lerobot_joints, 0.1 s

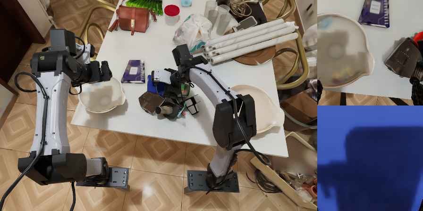R joints 22 107 88 -51 -23 -67, 371 -11 140, 15 48 -86, 99 0 17, 78. L joints 9 80 92 -74 15 -4, 314 234 290, 48 -19 -85, 7 -96 26, 94. Camera -91 6 858, 46 0 -89, 4 -100 1
{"right_j1.pos": 21.8, "right_j2.pos": 106.6, "right_j3.pos": 87.5, "right_j4.pos": -50.8, "right_j5.pos": -23.2, "right_j6.pos": -67.0, "right_grip.pos": 83, "left_j1.pos": 8.5, "left_j2.pos": 79.7, "left_j3.pos": 92.5, "left_j4.pos": -74.4, "left_j5.pos": 15.3, "left_j6.pos": -3.6, "left_grip.pos": 100}

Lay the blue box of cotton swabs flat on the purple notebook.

{"right_j1.pos": 20.1, "right_j2.pos": 101.0, "right_j3.pos": 77.6, "right_j4.pos": -25.4, "right_j5.pos": -30.5, "right_j6.pos": -62.3, "right_grip.pos": 80, "left_j1.pos": 6.9, "left_j2.pos": 82.8, "left_j3.pos": 92.6, "left_j4.pos": -76.8, "left_j5.pos": 27.9, "left_j6.pos": -9.7, "left_grip.pos": 100}
